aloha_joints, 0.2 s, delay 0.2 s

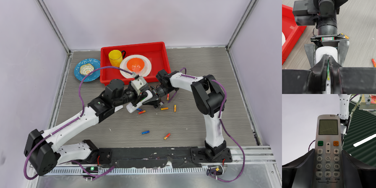R joints 31 120 79 -47 -84 93, 239 39 174, -51 86 -10, -86 -51 1, 47. L joints -43 65 47 -2 14 9, 245 20 224, 49 -81 -33, -87 -50 -5, 4. Camera -176 18 947, 50 3 -86, -1 -100 -4
[-0.756, 1.127, 0.820, -0.031, 0.250, 0.151, 0.04, 0.538, 2.091, 1.384, -0.824, -1.461, 1.618, 0.53]

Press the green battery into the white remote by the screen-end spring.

[-0.739, 1.123, 0.757, -0.057, 0.265, 0.138, 0.04, 0.530, 2.086, 1.385, -0.826, -1.462, 1.618, 0.41]
